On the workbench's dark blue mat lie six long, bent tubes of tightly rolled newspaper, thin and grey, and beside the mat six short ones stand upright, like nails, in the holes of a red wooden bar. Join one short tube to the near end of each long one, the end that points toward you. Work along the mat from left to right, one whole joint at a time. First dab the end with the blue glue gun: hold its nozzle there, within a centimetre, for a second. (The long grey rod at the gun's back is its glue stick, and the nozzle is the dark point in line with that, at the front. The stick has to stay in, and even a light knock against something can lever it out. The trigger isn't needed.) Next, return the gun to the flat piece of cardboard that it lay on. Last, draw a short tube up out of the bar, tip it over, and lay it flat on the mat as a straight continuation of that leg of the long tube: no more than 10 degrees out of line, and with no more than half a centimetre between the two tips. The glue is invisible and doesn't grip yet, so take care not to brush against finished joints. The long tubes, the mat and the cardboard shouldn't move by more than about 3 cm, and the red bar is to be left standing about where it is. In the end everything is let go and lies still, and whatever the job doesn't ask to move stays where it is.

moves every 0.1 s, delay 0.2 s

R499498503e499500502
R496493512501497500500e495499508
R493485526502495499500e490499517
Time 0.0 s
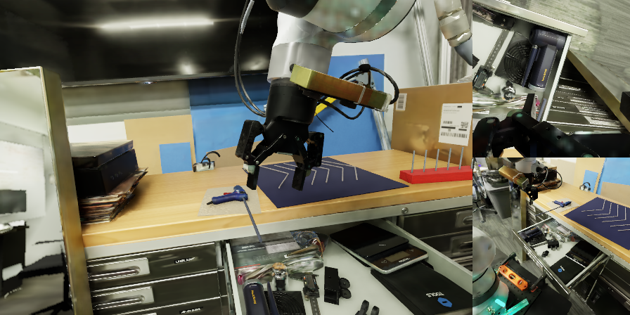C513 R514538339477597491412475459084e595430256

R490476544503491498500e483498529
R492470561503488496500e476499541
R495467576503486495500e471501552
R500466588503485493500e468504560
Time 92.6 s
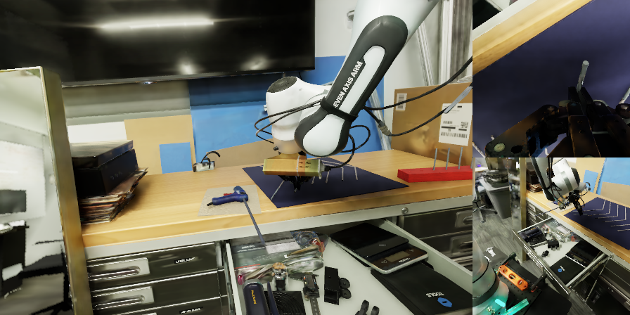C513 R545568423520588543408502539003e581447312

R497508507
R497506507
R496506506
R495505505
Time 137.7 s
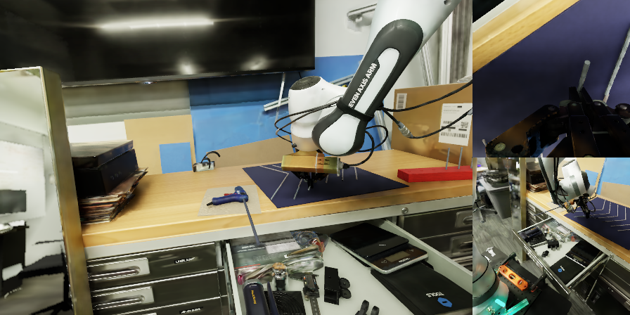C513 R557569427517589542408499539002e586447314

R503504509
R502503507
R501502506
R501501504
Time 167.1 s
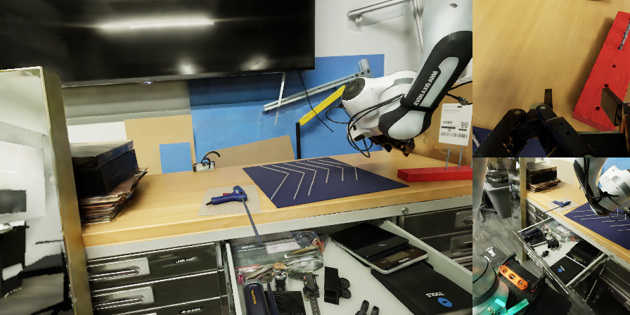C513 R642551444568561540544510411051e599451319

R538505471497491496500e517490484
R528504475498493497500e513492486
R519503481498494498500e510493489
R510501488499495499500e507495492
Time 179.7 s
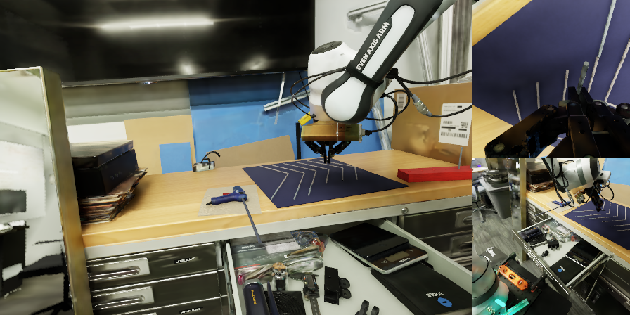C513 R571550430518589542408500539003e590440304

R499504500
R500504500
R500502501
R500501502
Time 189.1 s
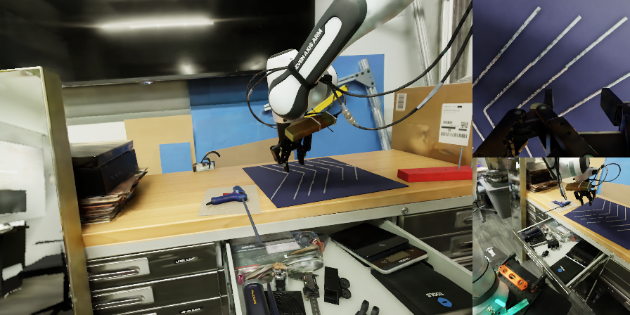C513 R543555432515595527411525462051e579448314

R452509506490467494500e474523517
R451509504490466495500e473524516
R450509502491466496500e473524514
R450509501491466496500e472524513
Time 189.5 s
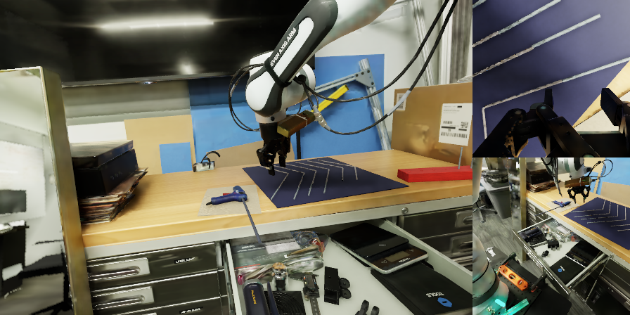C513 R529556430511597520431522432051e573452316

R451509499492467497500e472524512
R451508498492468498500e473524511
R453508497493468498500e473524510
R455508496494469499500e474524509
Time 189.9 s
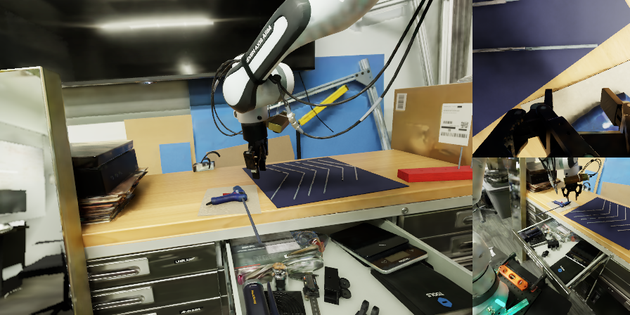C513 R514556425507599513460514410051e567455317

R457508496495471499500e475523508
R459508496495473500500e476523507
R462507496496475500500e477523507
R465507497497477500500e478522506
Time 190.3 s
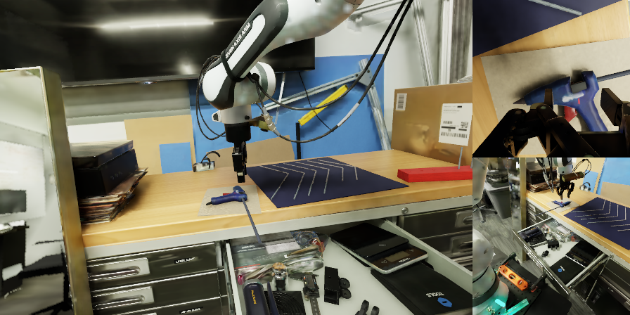C513 R501557419503600506491506401051e562458318

R469507498498480500500e480521506
R473507500498483500500e481520505
R478507502499486500500e483519505
R483507505500489499500e486517505
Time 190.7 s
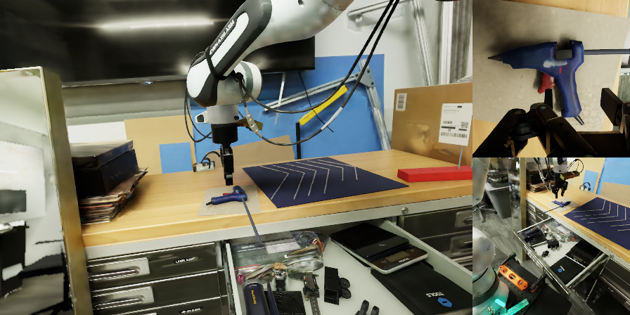C513 R490557413500600500517500401051e557461318

R488508507500493499500e488516506
R492508509501496499500e490514506
R495507511
R497507511
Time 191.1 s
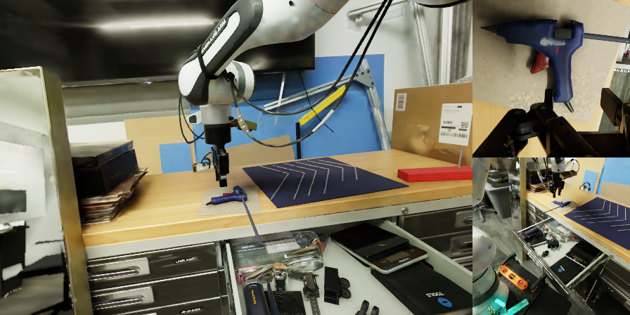C513 R486557411499600498526499403051e556462318

R497507511
R497507511
R497506509
R497505506
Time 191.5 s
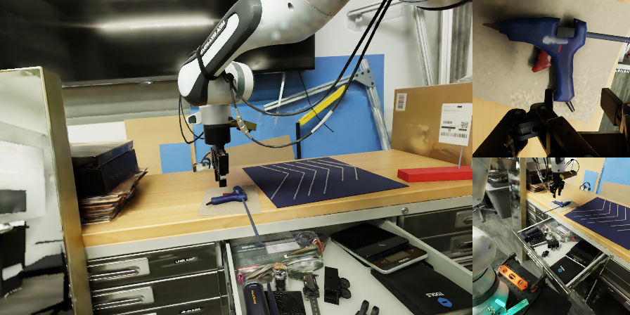C513 R486557412499600499527499404051e555463318

R498502504
hold
R500498500
R501498499
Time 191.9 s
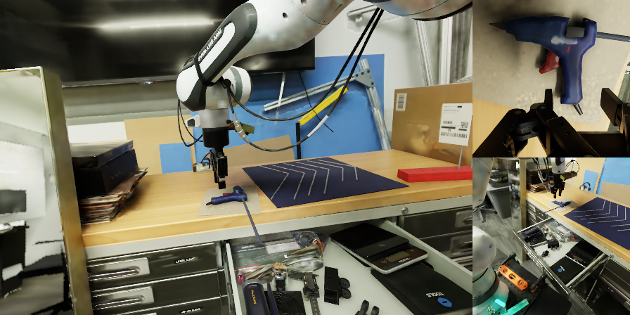C513 R485559414500600500528500404051e554466319

R501499499
R501499498
R501500498
R501500498
R501500498
R501500498
R501500498
R500509498
R499519497
R498528497
R496535499
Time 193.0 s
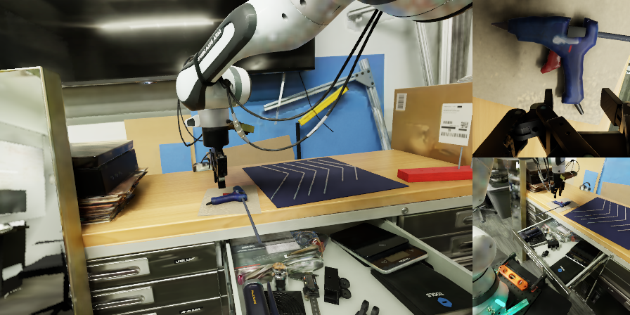C513 R485559414500600500528500404051e553466319

R495532501
R495527503
R496520503
R496515503
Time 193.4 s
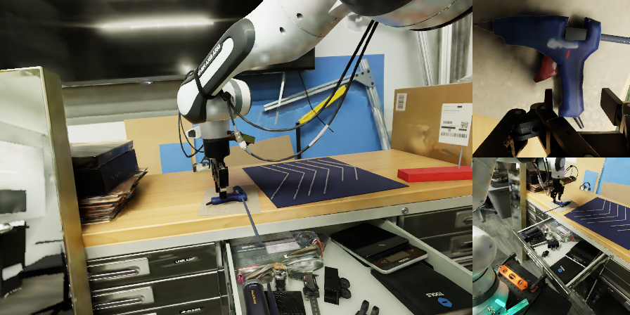C513 R485568413501600498528498404051e552468320

R496510503
R496506503
R496504503
R496503503
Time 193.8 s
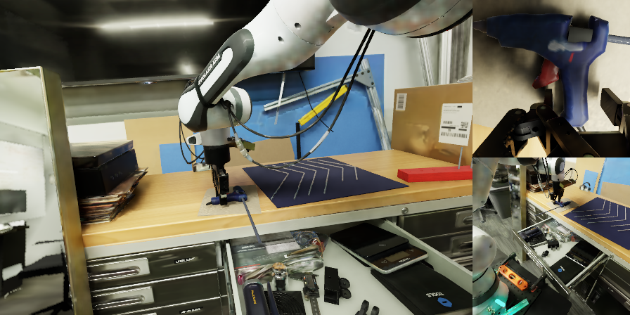C513 R485572413501600498528498404051e552470321

R496503503502501501460
R496503503502501501460
R497503502502501501460
R498503501501501501462
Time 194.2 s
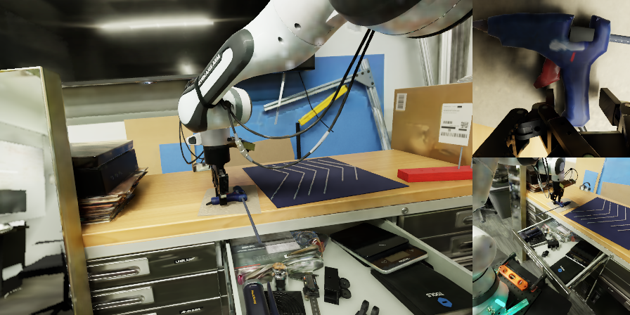C513 R485572413501600499528499404043e552470321

R500503500501501500469
R500503500500500500469
R500503500500500500469
R500503500
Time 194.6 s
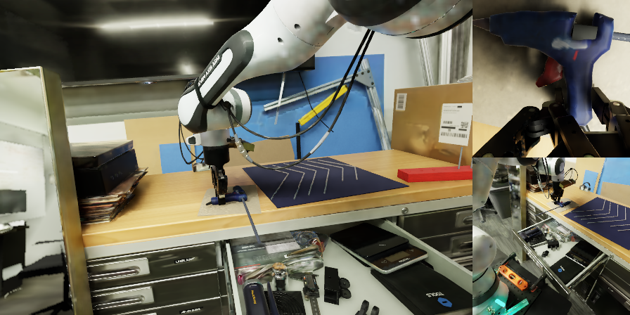C513 R484572414500600500527499404031e552470321

R500503500
R500503500
R500503500
R500493500
R500483500
R500471500
R500458500
R500460500
R502466498
R503476497
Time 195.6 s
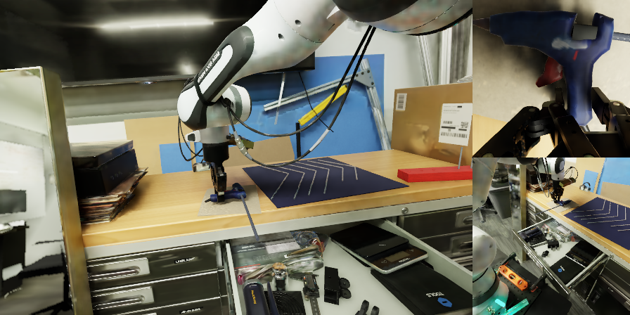C513 R484568414499600501527501404031e552469321

R504484496
R504487496
R504487496
R503487497
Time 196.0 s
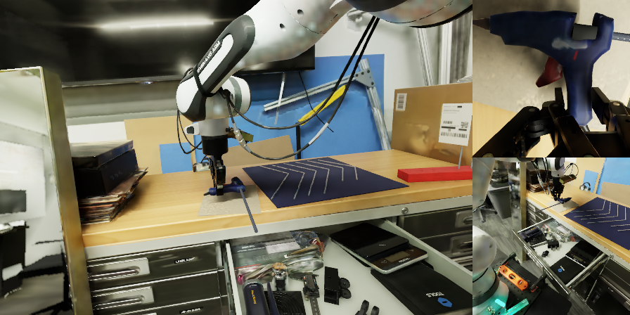C513 R483565415499600501527502404031e553467320

R502489499
R501494500
hold
hold
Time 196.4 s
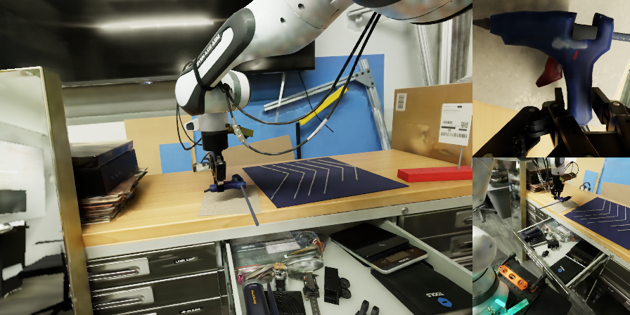C513 R484561414500600500527500404031e553467319

R500503500
R500503501
R500503501
R500503501
R500503501
R500502501
hold
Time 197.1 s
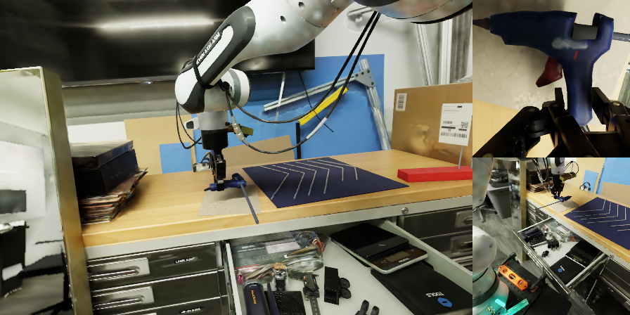C513 R484561414500600499527499404031e553466319

hold
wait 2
R510499501
R521498502498500500490
R535497501496500500490
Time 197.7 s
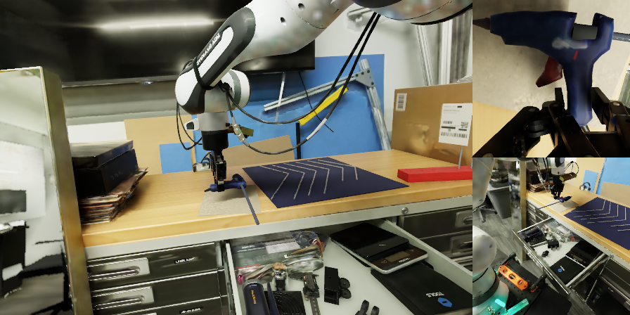C513 R485561414501600499527499404031e553467320

R546495499495499500490
R547493495494498500490
R548491491493498500490
R547489488492498500490
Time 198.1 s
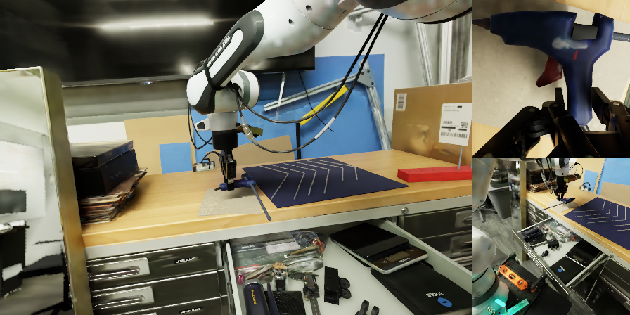C513 R494562417501600497525497403031e556466321

R546489487493498500490
R547490487493499501490
R548490487493499501490
R548491487492499501490
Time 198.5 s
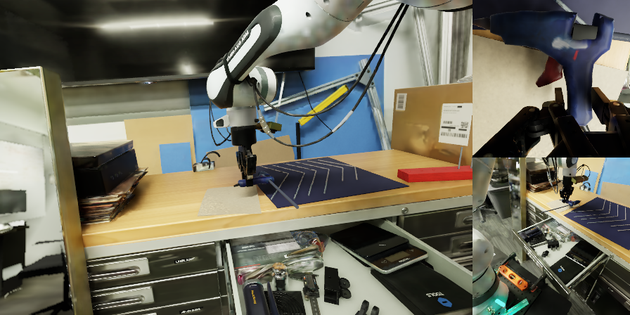C513 R508561418503600492525491404031e562463322

R549490488493498500490
R549490489493498500490
R547491489493498500490
R547491489493499501490
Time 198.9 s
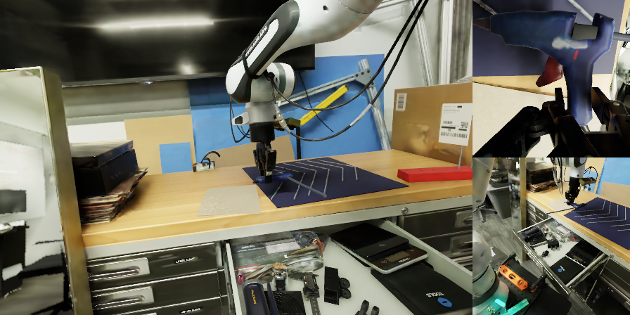C513 R522559418503599485525485404031e567460322

R547491490493499501490
R546491490493499501490
R547490491493499501490
R546490491493499501490
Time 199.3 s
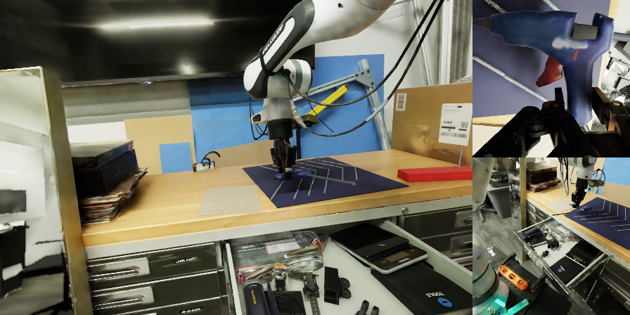C513 R537558418505598479525479405031e571459323

R545490492493499501490
R544489493493499501490
R544489494494499502490
R543489496494499502490
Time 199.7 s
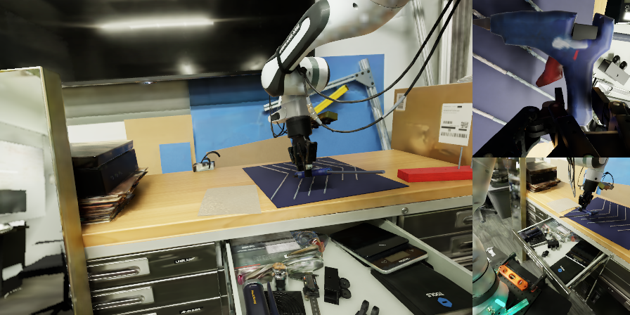C513 R552558417506596473525473407031e576459324

R543490497494499501490
R543491498494499501490
R539492499494498501490
R527495501496498501490
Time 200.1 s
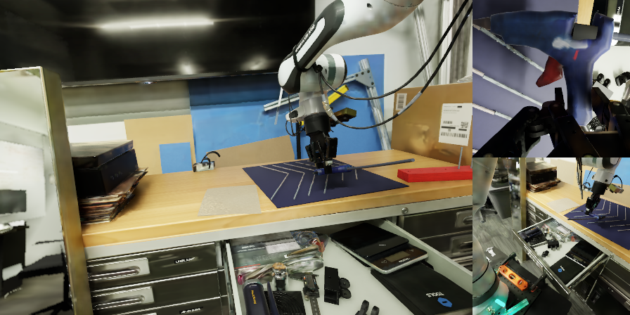C513 R566556417506594468524467409031e580459325

R519504502497498501490
R513511502497498500490
R510515501497498500490
R508513501
